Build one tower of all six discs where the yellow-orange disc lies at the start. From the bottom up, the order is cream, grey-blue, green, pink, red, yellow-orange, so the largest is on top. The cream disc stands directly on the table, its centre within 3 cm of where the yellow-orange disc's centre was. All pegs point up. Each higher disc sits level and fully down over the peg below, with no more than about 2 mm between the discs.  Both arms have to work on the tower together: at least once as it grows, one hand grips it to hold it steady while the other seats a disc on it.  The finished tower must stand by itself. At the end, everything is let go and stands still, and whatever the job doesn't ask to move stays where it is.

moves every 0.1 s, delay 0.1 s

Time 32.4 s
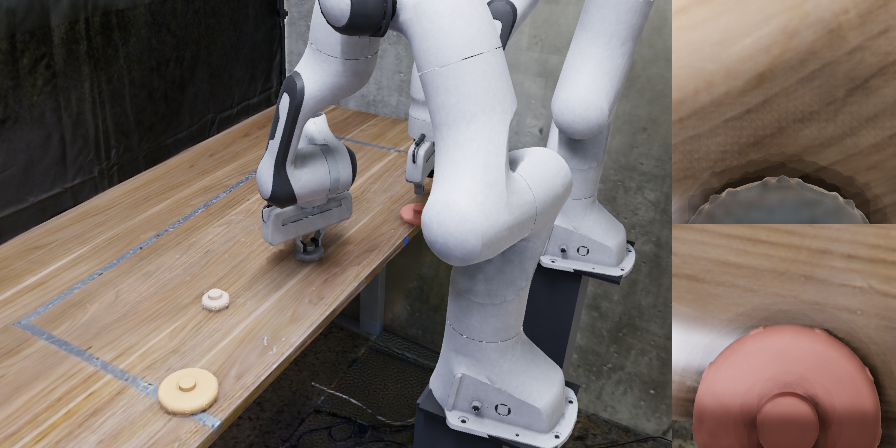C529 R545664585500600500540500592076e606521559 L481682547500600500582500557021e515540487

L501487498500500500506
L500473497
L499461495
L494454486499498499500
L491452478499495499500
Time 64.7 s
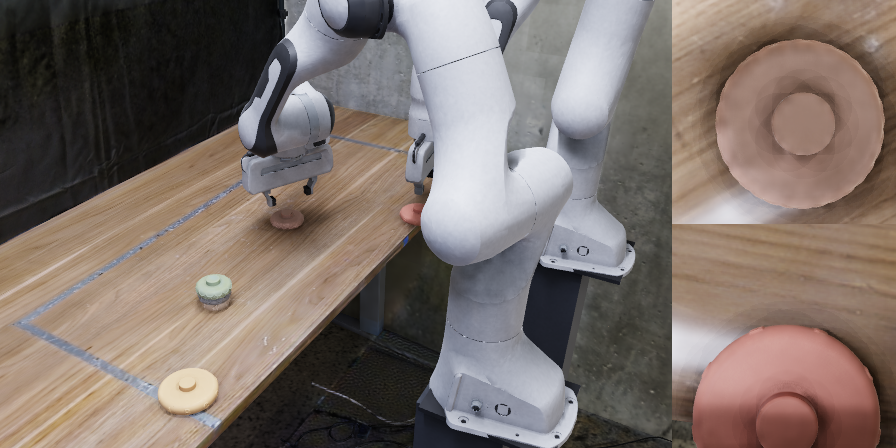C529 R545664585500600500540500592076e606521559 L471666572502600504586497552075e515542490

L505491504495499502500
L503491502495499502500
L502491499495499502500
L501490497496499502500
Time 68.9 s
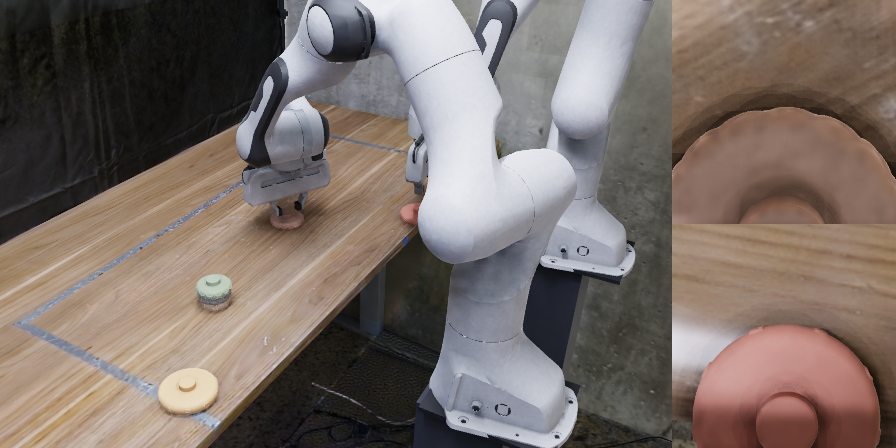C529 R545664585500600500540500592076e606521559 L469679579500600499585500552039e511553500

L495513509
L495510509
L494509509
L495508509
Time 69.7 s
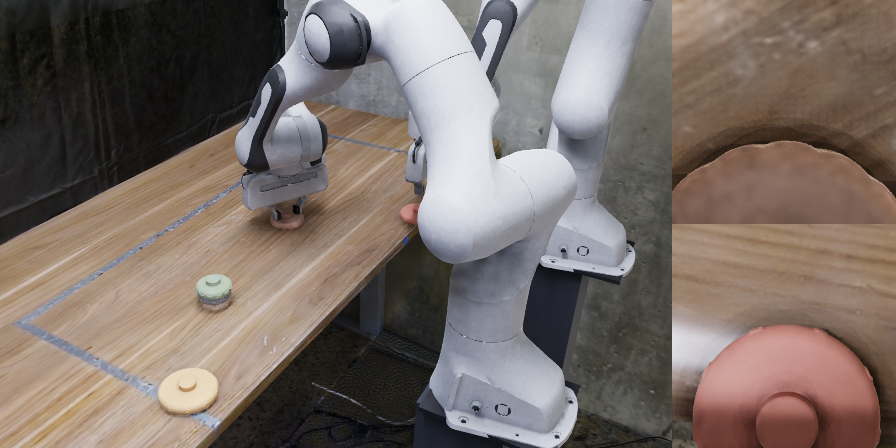C529 R545664585500600500540500592076e606521559 L468682582500600500585500553039e510556502

hold
hold
hold
hold
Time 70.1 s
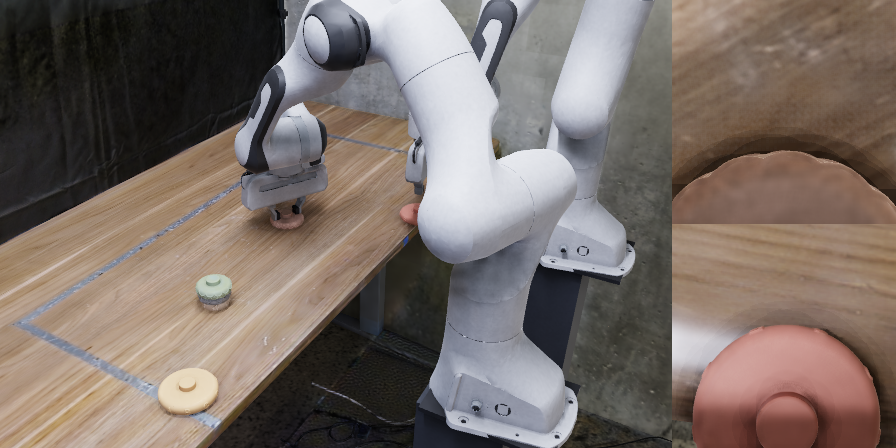C529 R545664585500600500540500592076e606521559 L467682582500600500585500553039e510556502

hold
L501499499500500499495
L501499499500500499495
L501500499500500499491
L501500498500500499491
L501500498500500499495
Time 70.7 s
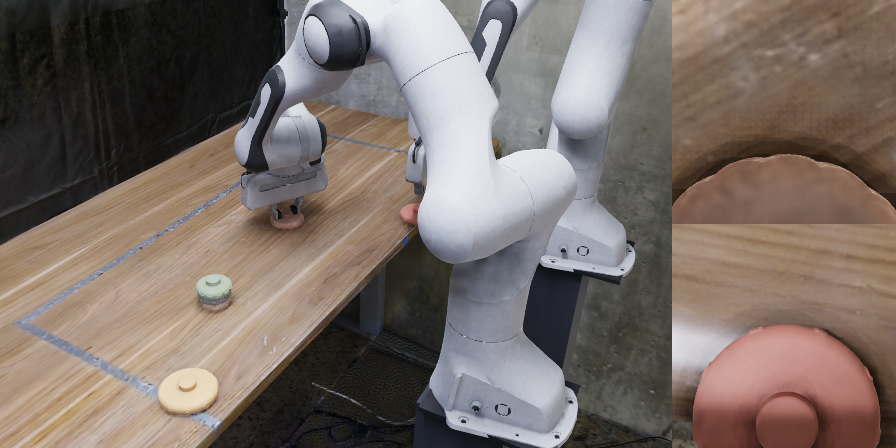C529 R545664585500600500540500592076e606521559 L467682582499600500585500553026e509556502

L501500498500500499491
L501500498500500499491
L501500498500500499491
L501500498500500499495
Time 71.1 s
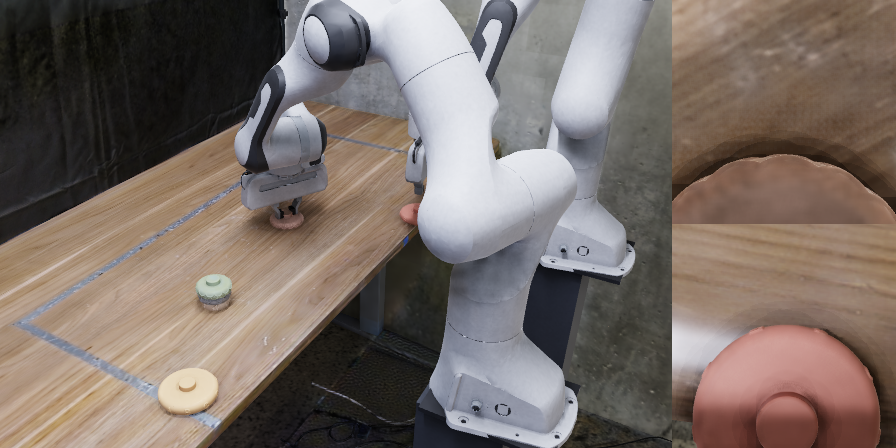C529 R545664585500600500540500592076e606521559 L467682582499600500585500553021e509556502

L501500498500500499495
L501493498500500499495
L501485498500500499506
L501471497
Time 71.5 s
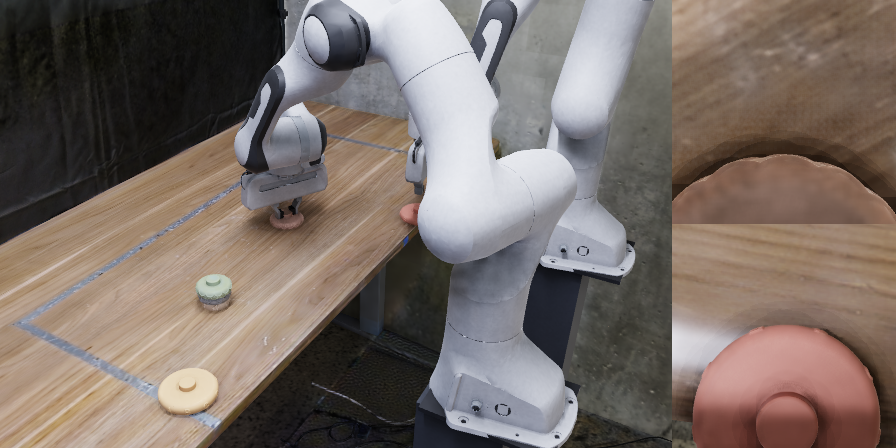C529 R545664585500600500540500592076e606521559 L467682582500600500585500553021e510556502

L502457496
L502446491
L502441486499500499500
L501444476499498499500
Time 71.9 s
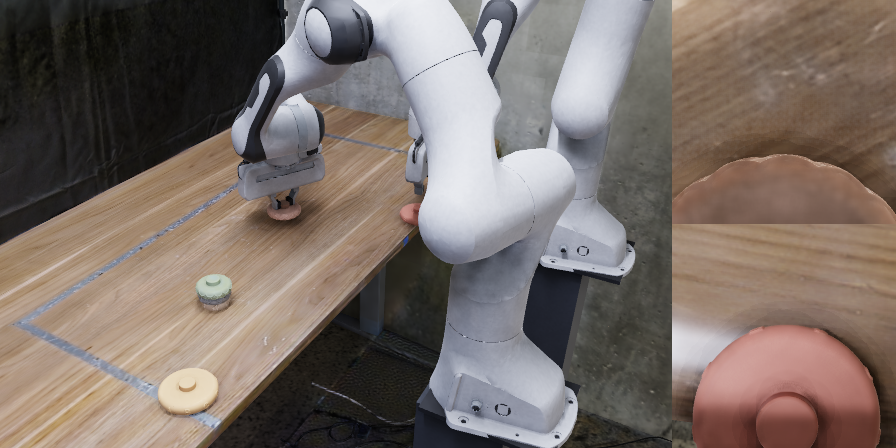C529 R545664585500600500540500592076e606521559 L466674582500600501584500554021e511552499

L500450468499496499500
L499459459499495499500
L499466454499494499500
L499474450499492499500
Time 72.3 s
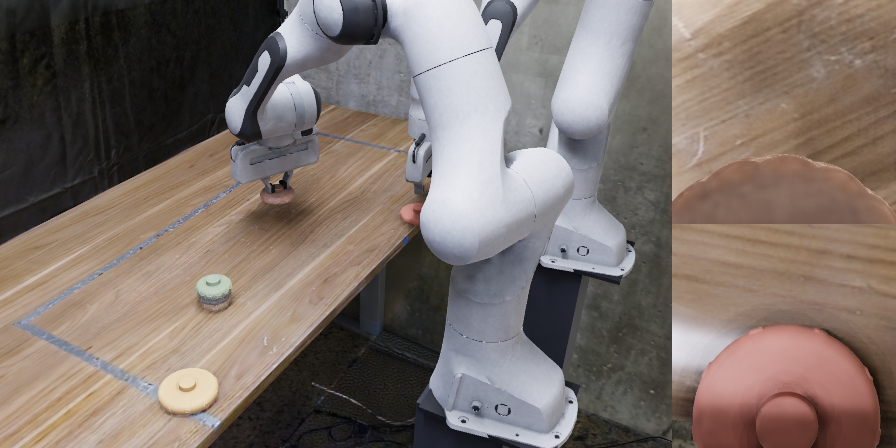C529 R545664585500600500540500592076e606521559 L463661573500600501581500559021e514543491

L498479449499492499500
L497484448499491500500
L496487449500490500500
L495489450501489501500
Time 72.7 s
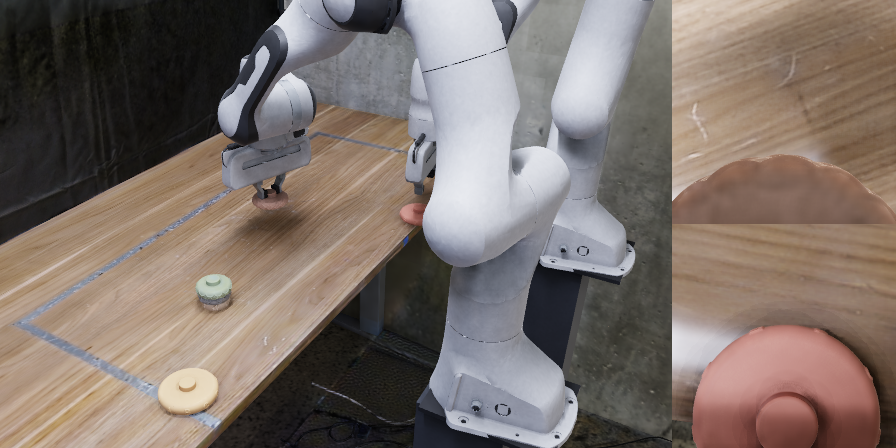C529 R545664585500600500540500592076e606521559 L460659560501600499576500565021e516538484

L495490451502489502500
L495491451502489502500
L495491452502488502500
L494490453502488502500
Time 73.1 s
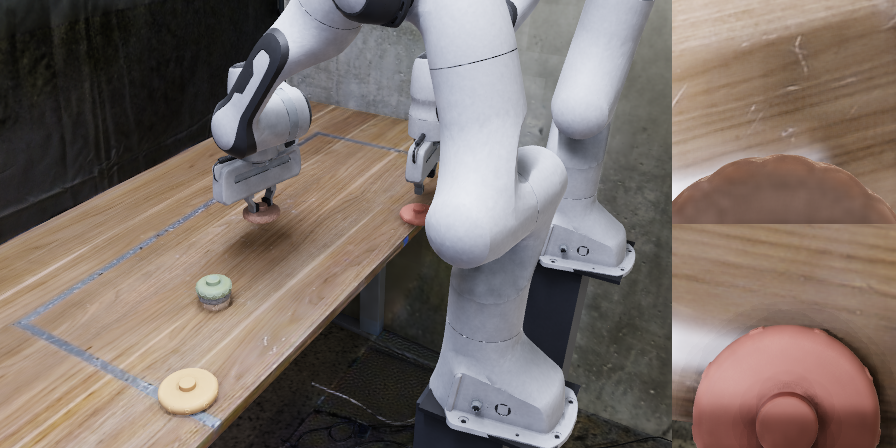C529 R545664585500600500540500592076e606521559 L457659546502600498568500573021e518534478

L494490453502488502500
L494490454502488502500
L494490454502488502500
L494491454502489502500
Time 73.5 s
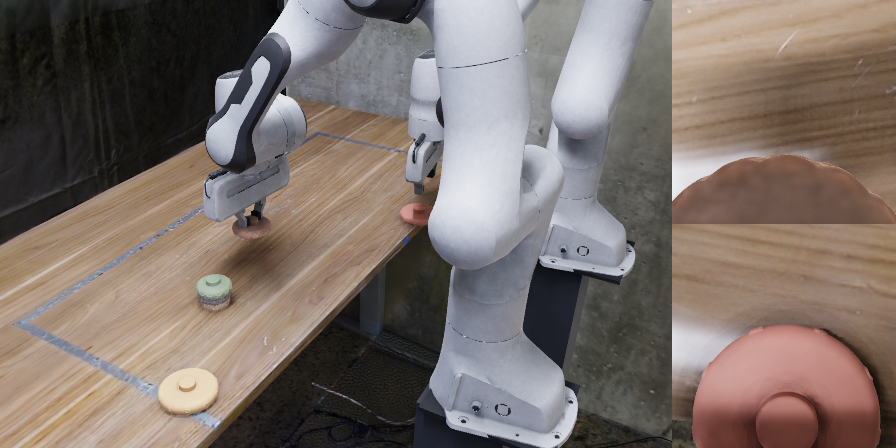C529 R545664585500600500540500592076e606521559 L454659531502600498559500581021e519531473

L494491454502490502500
L493491454502491502500
L494491457502492502500
L496491469502495502500
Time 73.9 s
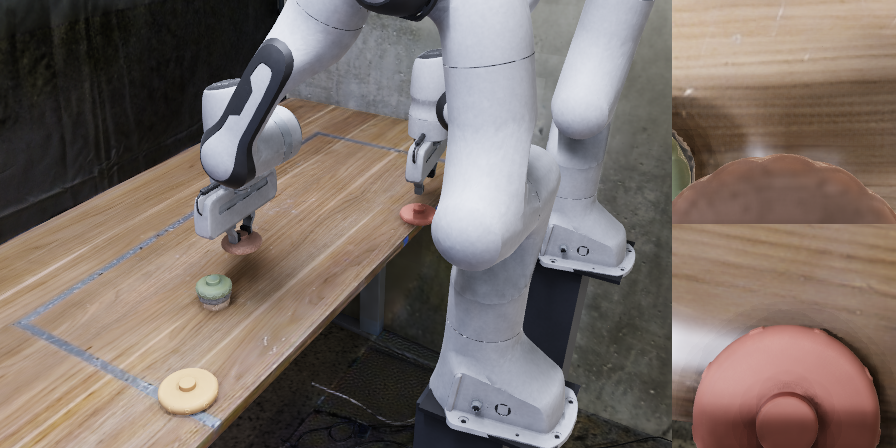C529 R545664585500600500540500592076e606521559 L450659515502600498549501587021e521529468

L497492474502497502500
L498492479
L498492481
L498492482
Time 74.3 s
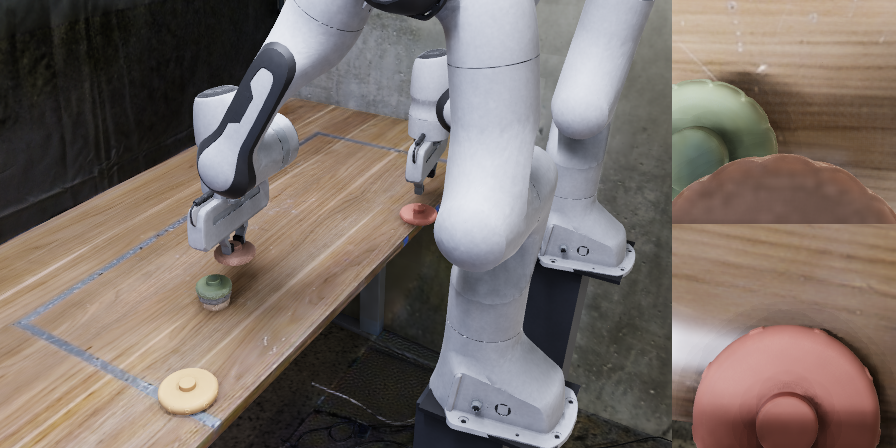C529 R545664585500600500540500592076e606521559 L449658509502600498546501589021e521528465

L498492485
L498492487
L498493489
L499493490
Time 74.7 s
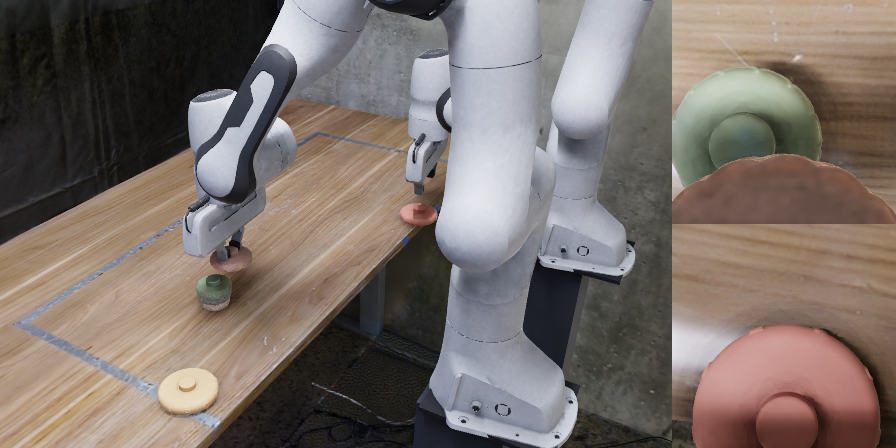C529 R545664585500600500540500592076e606521559 L448658504502600498546501589021e522528464

L499493490
L499493491
L499492493
L500492496
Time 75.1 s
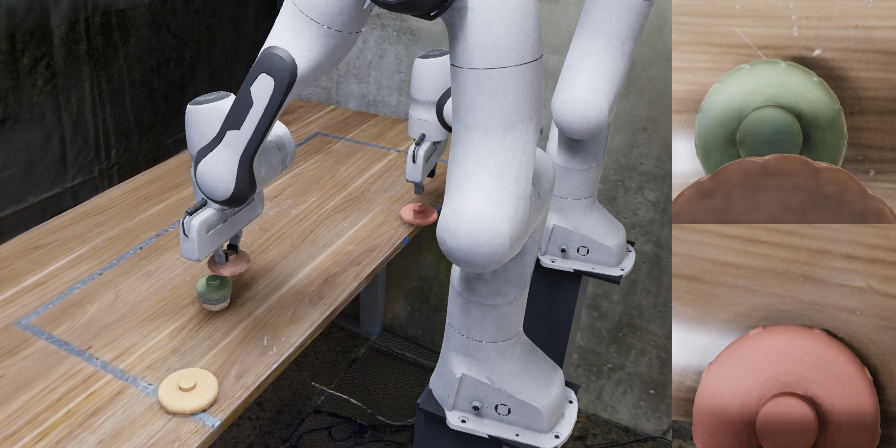C529 R545664585500600500540500592076e606521559 L447658501502600498546501589021e522527463

L500492498
L501493499
L501493499
L501493499
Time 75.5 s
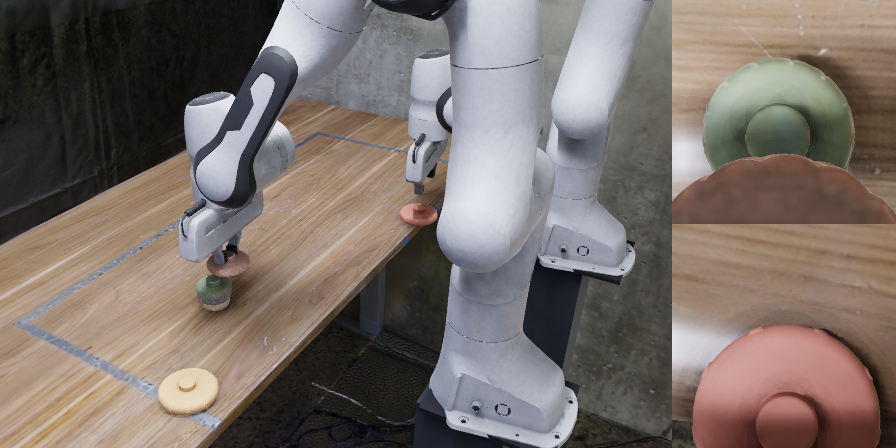C529 R545664585500600500540500592076e606521559 L447658501501600499546500589021e522527463

L501493499
L501495500
L501497501
hold
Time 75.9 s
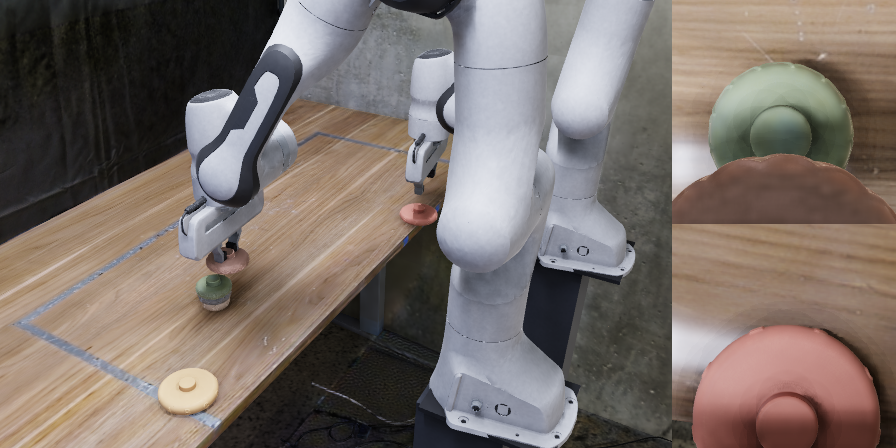C529 R545664585500600500540500592076e606521559 L447656500500600500546500589021e523526462

hold
L500502501
L499502501
L499502500
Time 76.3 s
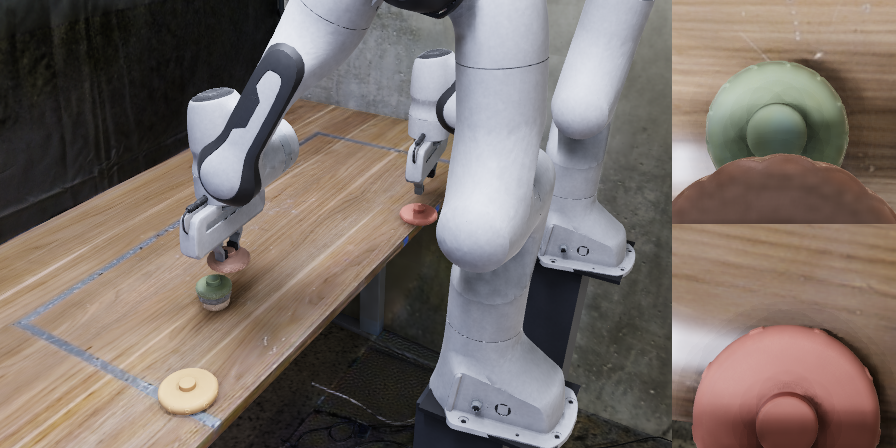C529 R545664585500600500540500592076e606521559 L447656501500600500547500588021e524526462

L499502500
L499502501
L499502501
L499502501
R498507501500500500495 L494506503
R497514502500500500495 L490511505
R494526503500500500491 L482519508
R492536505500500500491 L476525512
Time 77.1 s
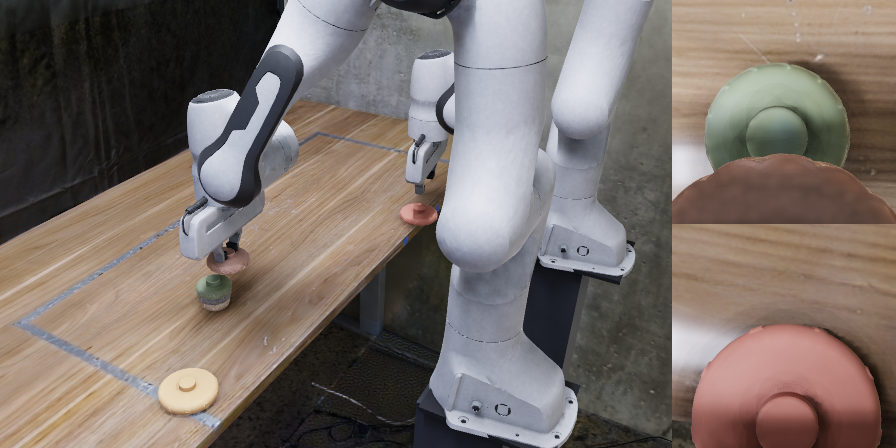C529 R545666585500600500540500592068e602522560 L447658501499600501546500589021e522527463

R492534504500500500491 L478522511
R492533504500500499491 L478521511
R492531504500500500491 L480519510
R493523504500500500491 L484513508
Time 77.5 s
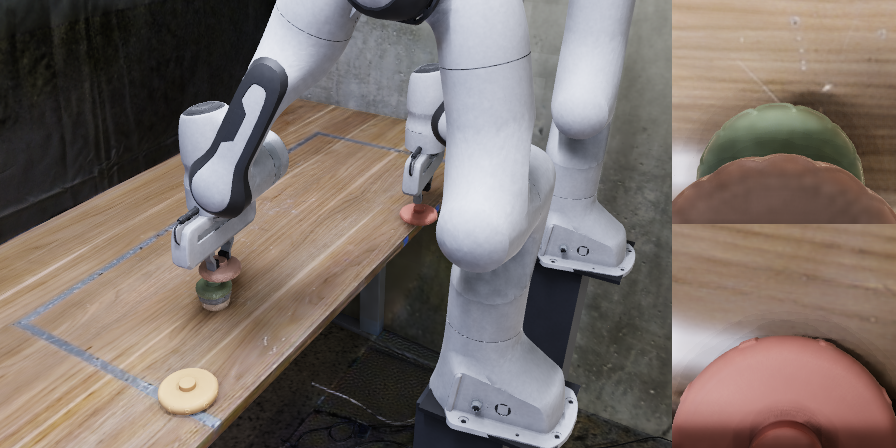C529 R544673586501600500540500592046e593524564 L442663503500600500546500589021e516530466

R495516503 L488508507
R496510502500500501494 L492504505
R497506501 L494502504
R498506501 L495501503
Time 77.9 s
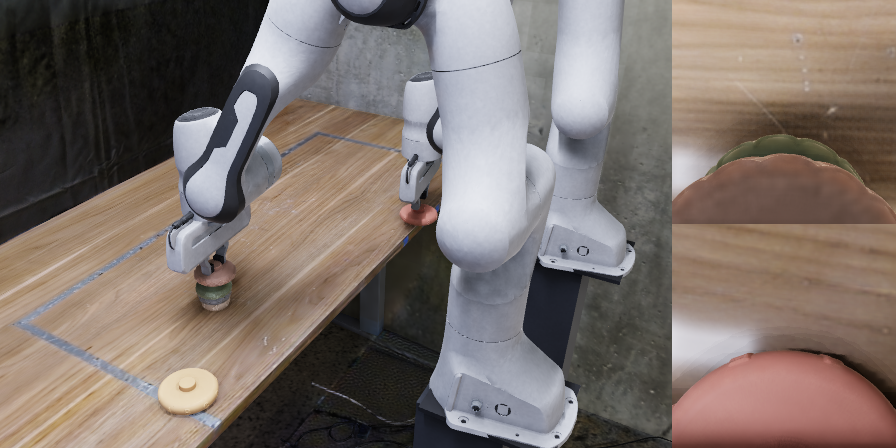C529 R543677586502600499540500592039e586527567 L440666504500600500546500589021e513532468

R498508501 L495501503
R499509501 L496501503
R499510501 L498501502
R499510501 L499503501
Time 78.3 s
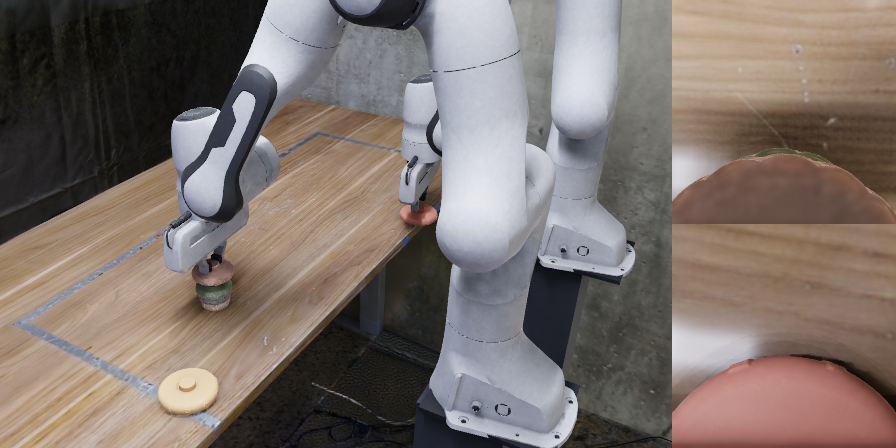C529 R543678586501600499540500592039e584527568 L439666505499600500546500589021e513533468

R499511501 L500505501
R499511500 L501506501
R499511500 L501507501
R499511500 L500507501
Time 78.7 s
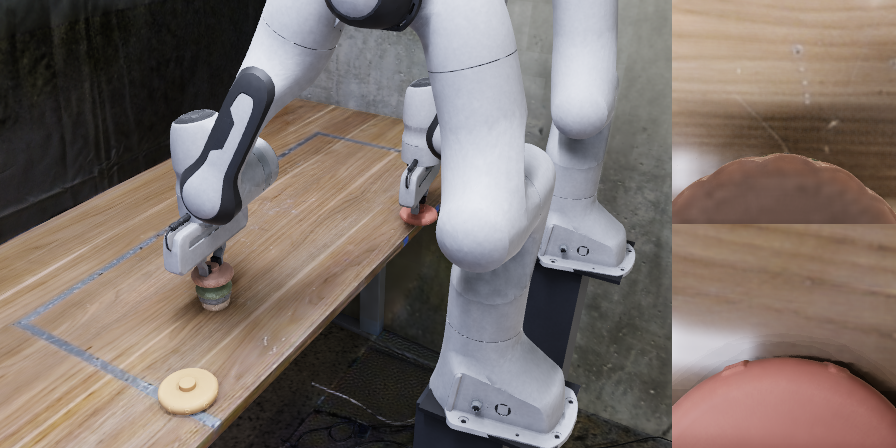C529 R543680586501600499540500592039e582529569 L439667505500600500547500589021e511534469

R498510501 L500507501
R498508501 L500508501
R498506501 L500508501
R499504500 L500508500
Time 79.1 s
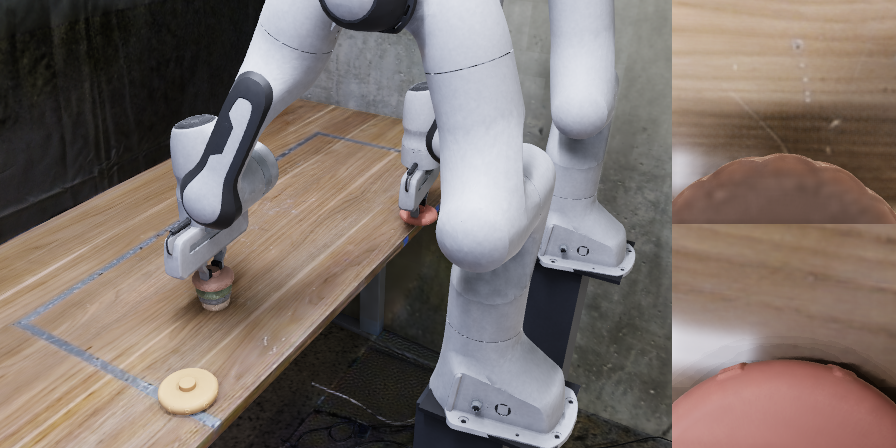C529 R543682587501600499540500592039e579530570 L439670505500600500547500589021e510535470

R499503500 L500508500
R499503500 L500506500
R499502500 L500504500
L500504500
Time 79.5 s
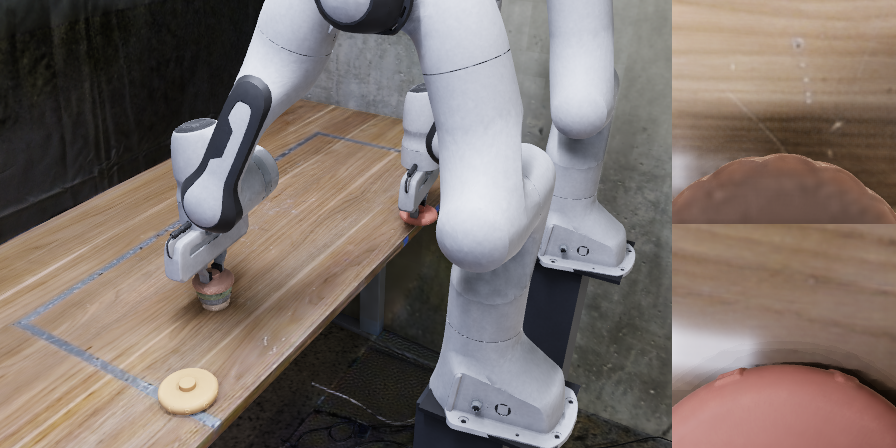C529 R543682587500600500540500592039e579530571 L439671505500600500547500588021e509535470

L500503500
L500503500
L500503500
L500503500
L501503500
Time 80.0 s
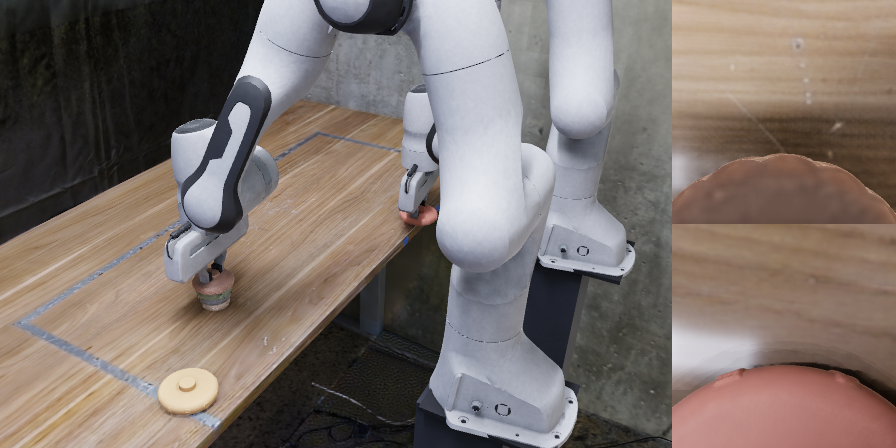C529 R543683587500600500540500592039e578531571 L439671505500600500547500588021e509535470

L501502500
hold
hold
hold
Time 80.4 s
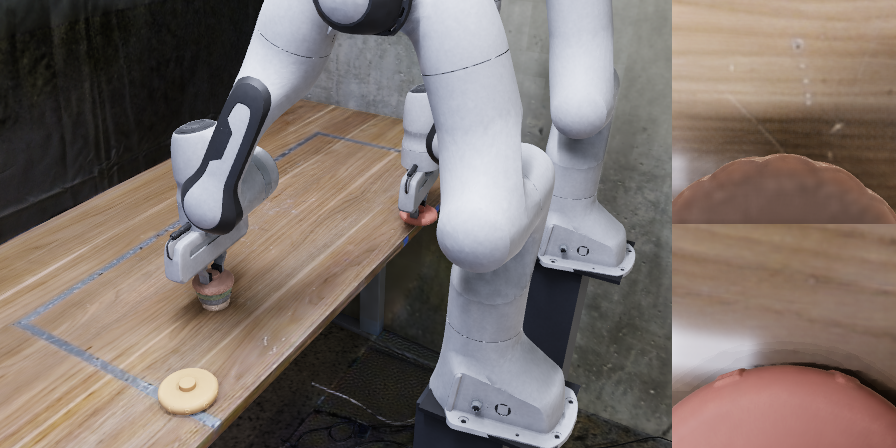C529 R543683587500600500540500592039e578531571 L439671505500600500546500589021e509535470

hold
hold
hold
R500500500500500500495 L501499500500500500540
R500500500500500500495 L501497500500500500540
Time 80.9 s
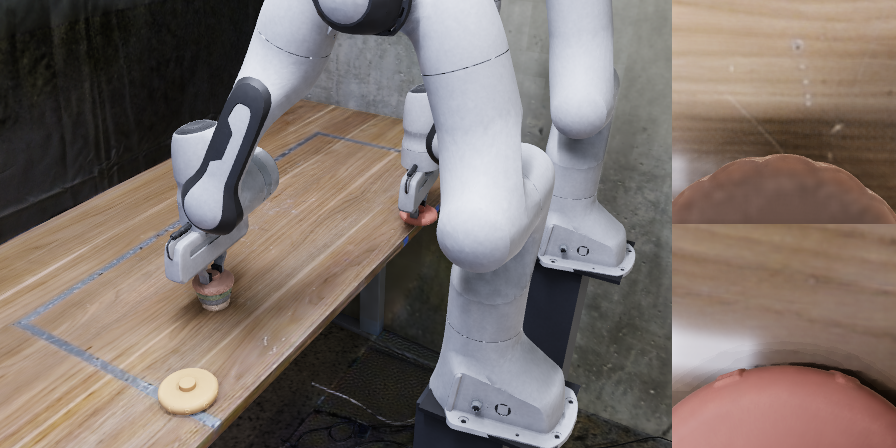C529 R543683587500600500540500592038e578531571 L438671505500600500546500589027e509535470

R500500500500500500491 L502497499499499499540
R501501500500500500491 L502498498499499499523
R501500499500500500495 L501490498499499499509
R501501499500500499491 L501481498
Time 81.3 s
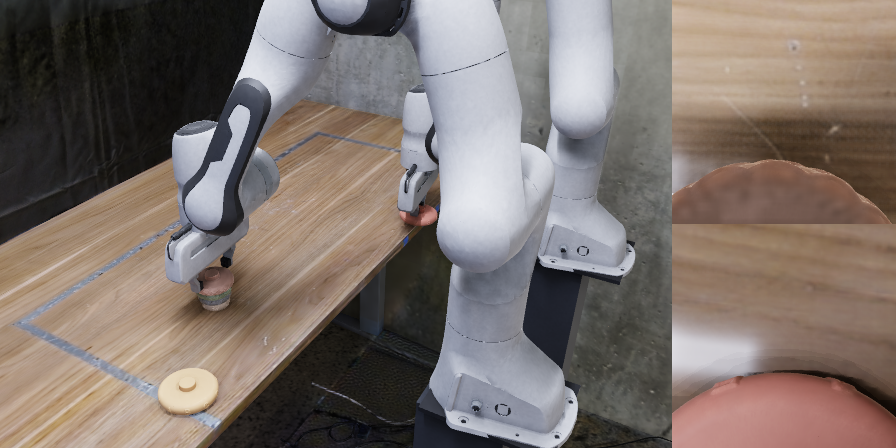C529 R542683587500600500540500591023e578531571 L439672505500600500547500588076e509535470

R501501498500500499495 L500467497
R501501498500500499491 L500453494
R501501498500500499491 L501446483499496499500
R501501498500500499495 L502444472499493498500
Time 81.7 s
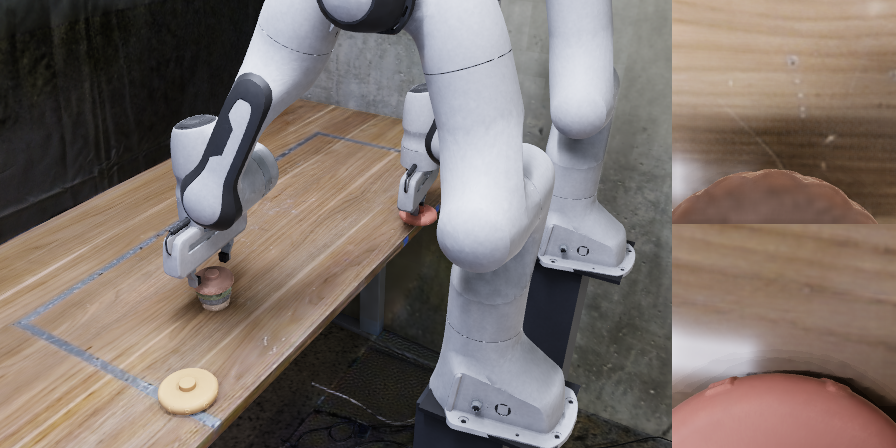C529 R542683587500600500540500591021e578531571 L437666506499600501546499589076e511533468

R501493498500500499495 L504452459498490498500
R501486498500500499495 L507462451498488498500
R501472498500500499506 L509473447498486498500
R501458497 L510480447498486497500
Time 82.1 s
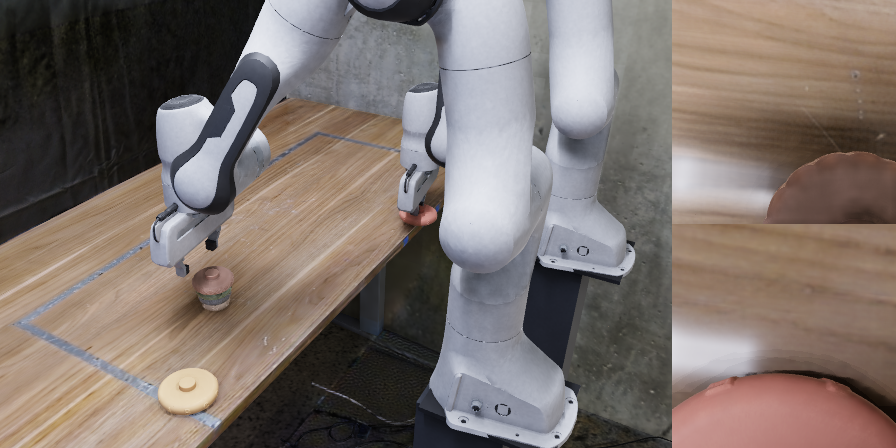C529 R542682587501600500539500592021e581529570 L434657494498600501538500593076e517529463

R499446497 L510484448499485497500
R498438495 L510486449499484497500
R495437491501501502500 L509486450499483497500
R495439487 L509487451500483498500
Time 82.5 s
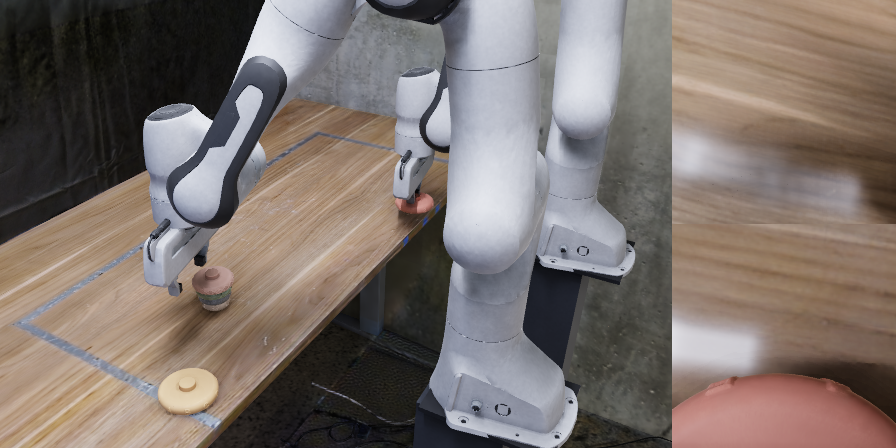C529 R539672586502600499538500592021e590525565 L433656481498600500527500596076e518528459

R491446481501499502500 L509487452500483498500
R487452477501497501500 L509487453500483498500
R481461474501496501500 L508487454500484498500
R477469472501496501500 L508487454501485499500
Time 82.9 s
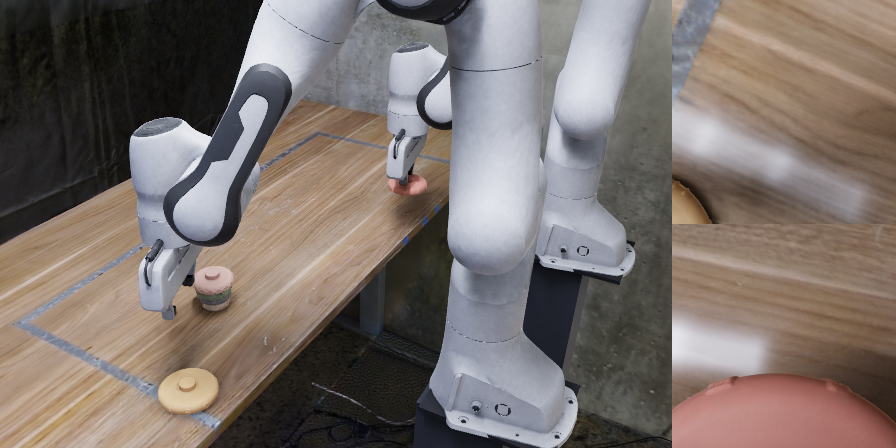C529 R533659581501600499534501594021e604522558 L433656466499600499512501599076e519527455

R474478472501496500500 L507488455501485499500
R472484472501496500500 L507488455501486499500
R471489472501495499500 L507488456501489499500
R469494473500495499500 L506489456501491499500
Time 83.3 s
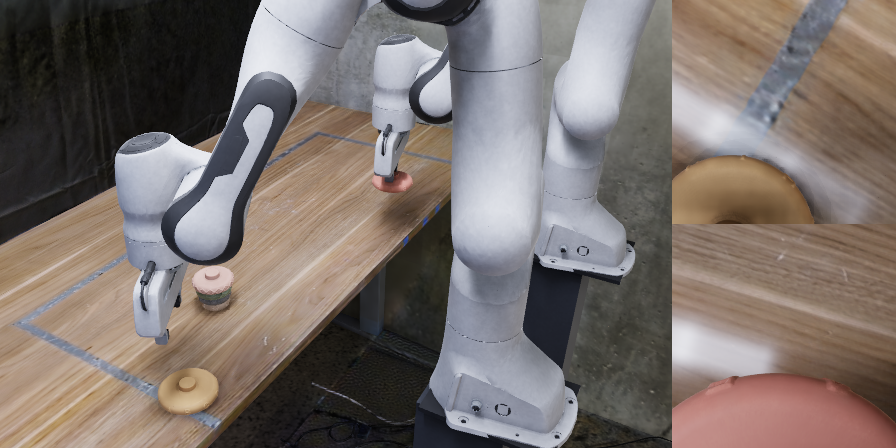C529 R524653571499600500526501597021e605521556 L432656451499600499499501600076e519527452

R468497473500495498500 L506489463501494499500
R467498474500495498500 L506490470501497499500
R466498475500494498500 L505490483
R465497475501494499500 L505490493
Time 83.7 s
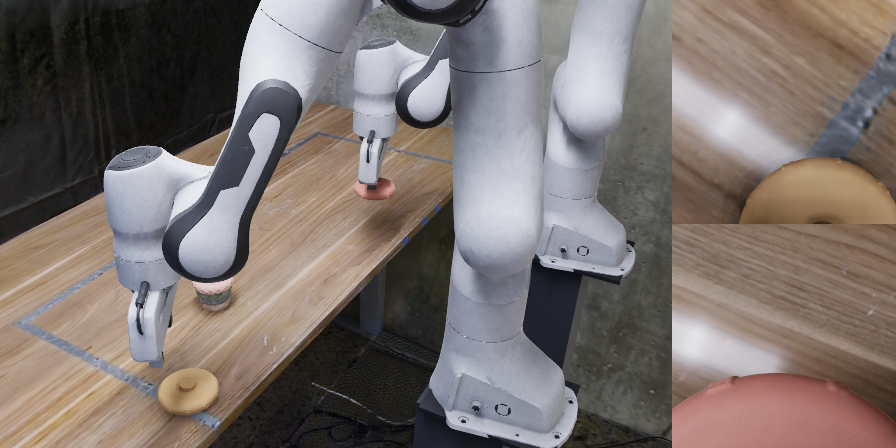C529 R514653561499600499517501599021e598522555 L432656439499600498493501600076e518527449

R465497476501494499500 L504490499
R465497477502493499500 L504490501
R464496478502493498500 L504490501
R464496479502493498500 L504490501
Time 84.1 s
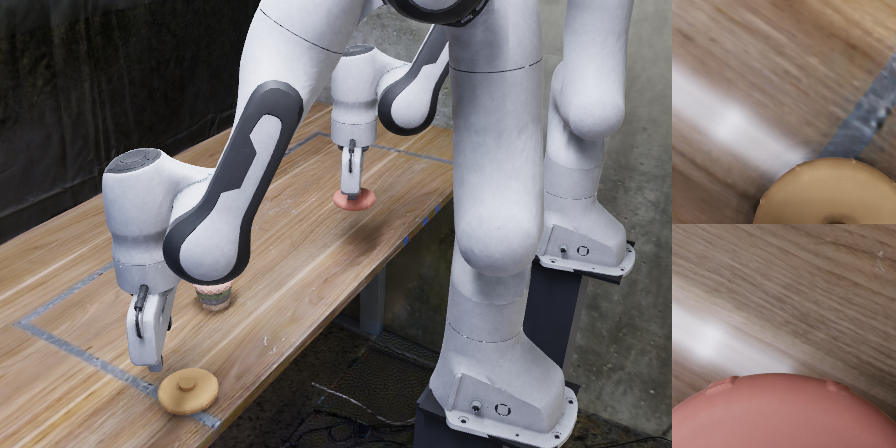C529 R501654550499600498506502600021e588525555 L432656438499600498493501600076e519527449

R463496480503492499500 L504490501
R463496480503492499500 L505492501
R463495481503492499500 L505494501
R462495481503492499500 L504497501
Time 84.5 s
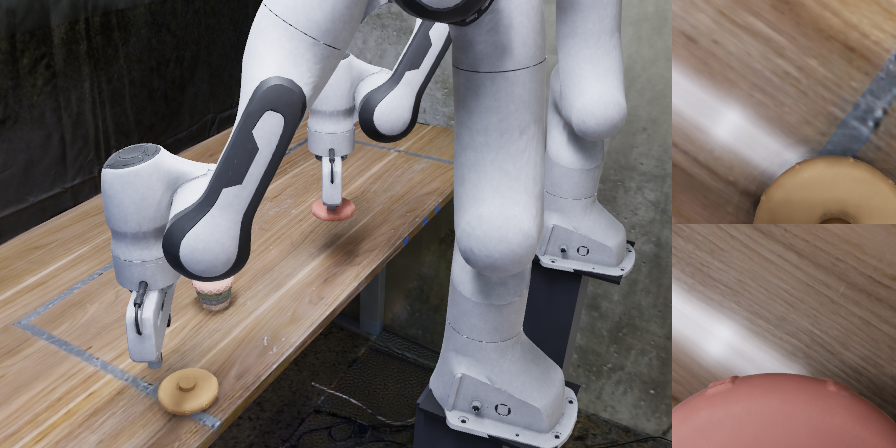C529 R492654542500600497497503600021e581528554 L432654438499600499493501600076e520526449

R461494481503492499500 L503500501
R461494482504492500500 L503502501
R460494482504492500500 L502503501
R460494483504493500500 L501502500
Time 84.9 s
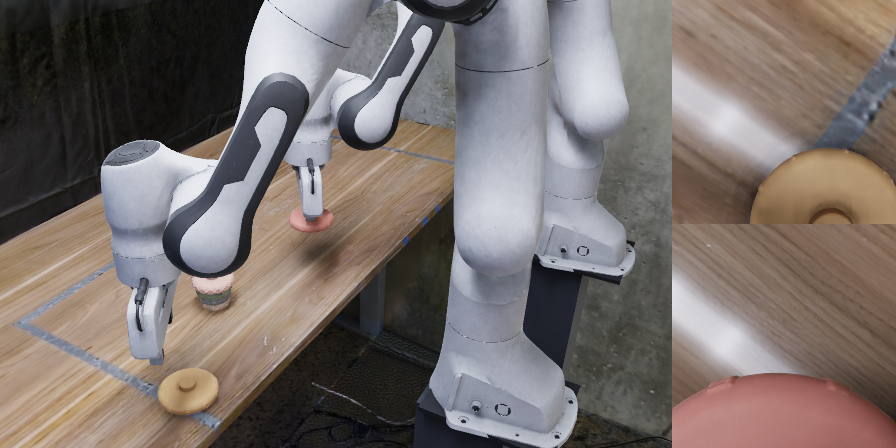C529 R481655532500600497488503599021e573532553 L433653438500600500493500600076e521526448

R460493483503493500500
R459493483503493500500
R458492484504493500500
R457492484504493500500
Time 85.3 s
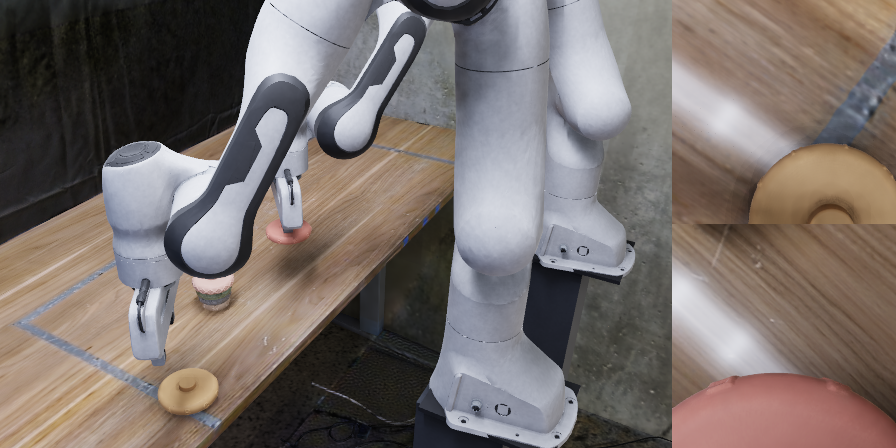C529 R470655521500600497479503598021e564538551 L433653439500600500493500600076e521526448

R457491484504494500500
R458491486504495500500
R466491494504496501500
R470490498504498501500
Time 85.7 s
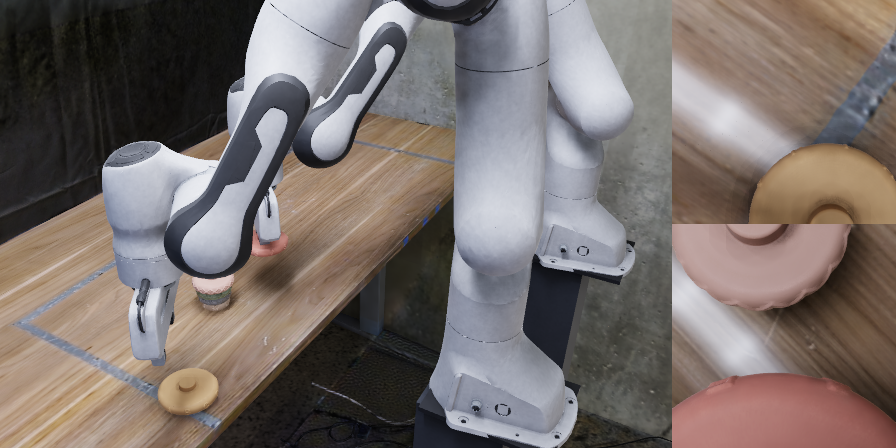C529 R460656512501600497474503596021e557545548 L433653439500600500493500600076e521526448

R473489501504499501500
R475488503504499501500
R477487504504500501500
R481487506504500501500
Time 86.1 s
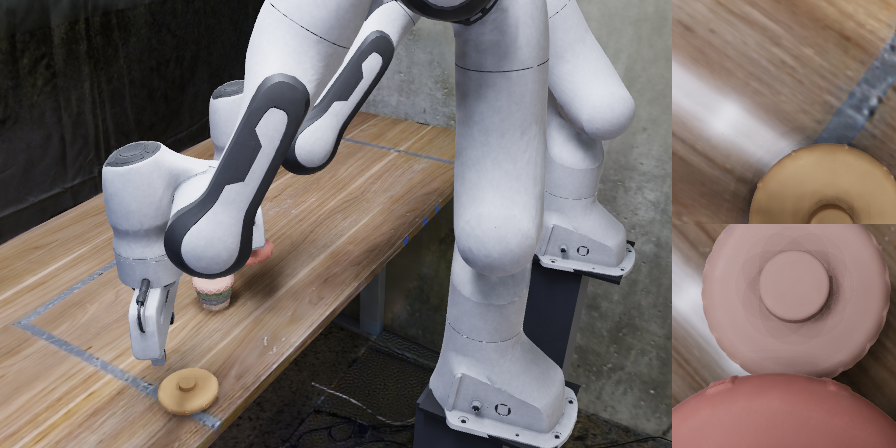C529 R455657509501600496472504596021e553549547 L433653439500600500493500600076e521526448

R483487507504500501500
R484486509504501501500
R485486509505501501500
R485485509505501501500
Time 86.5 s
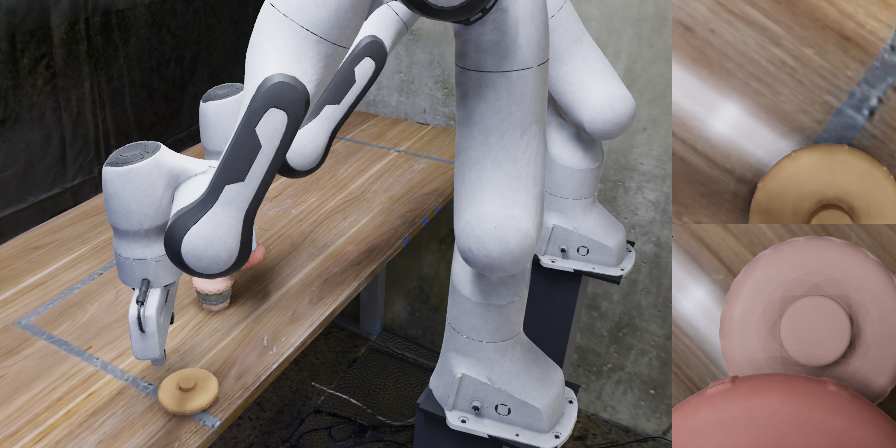C529 R452657506501600496472504596021e550552546 L433653439500600500493500600076e521526448

R486485509505501501500
R488485512505501502500
R490485514505502502500
R492485516505502502500
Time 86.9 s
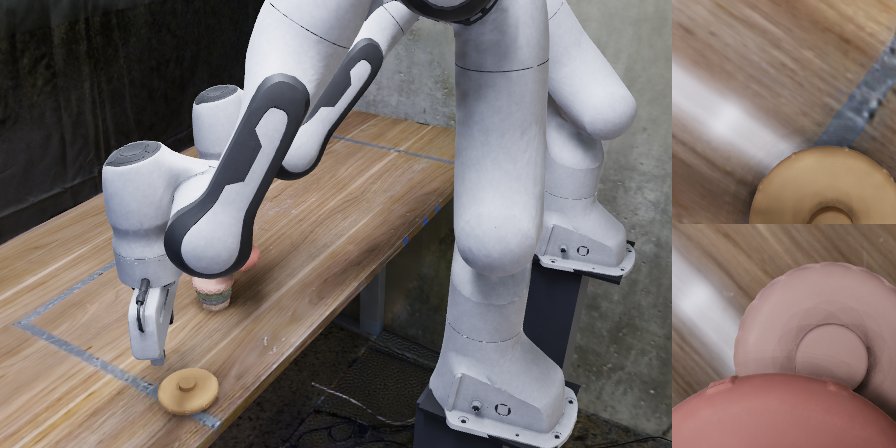C529 R450657504502600496471504596021e549554545 L433653439500600500493500600076e521526448

R493485517505502502500
R493485517505502502500
R493484517505502502500
R495486515504502501500
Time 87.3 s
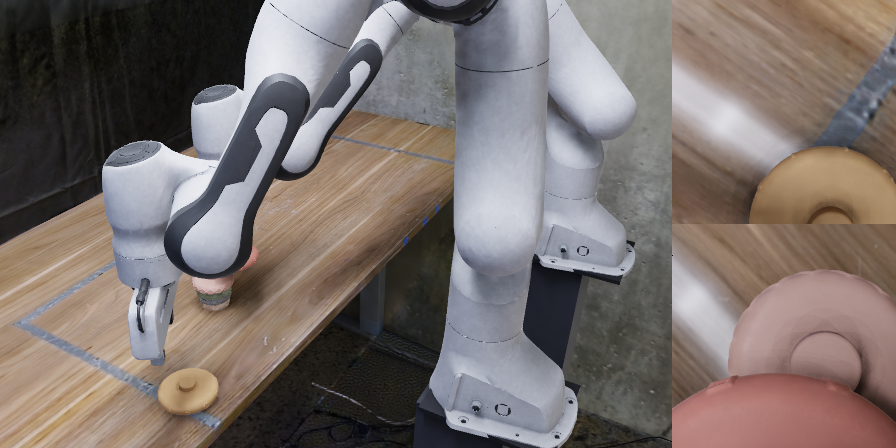C529 R448656505501600498471502596021e549554545 L433653439500600500493500600076e521526448

R498488511502502500500
R501492507
R503495503
R504498500
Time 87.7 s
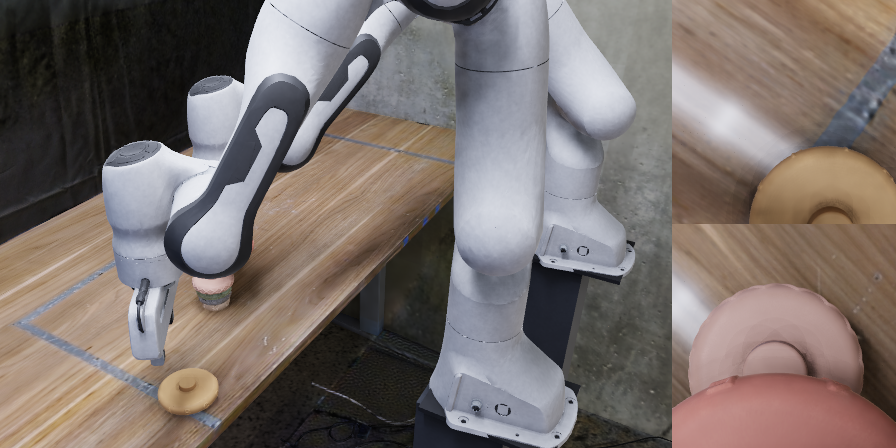C529 R447654509500600500473500596021e549553546 L433653439500600500493500600076e521526448

R504500499
R504501499
R504501499
R503501499
